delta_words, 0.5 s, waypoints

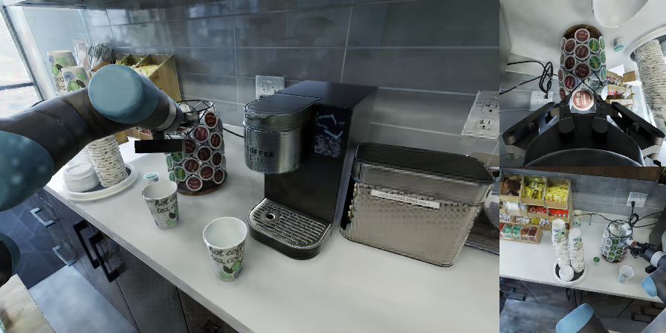R -185 195 594, -3 45 89, -100 -1 -3, 43. Camera 457, -2 48 88, 100 3 0

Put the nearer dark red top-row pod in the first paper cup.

R right 2 up 22 near 7 tipright 1 close 23
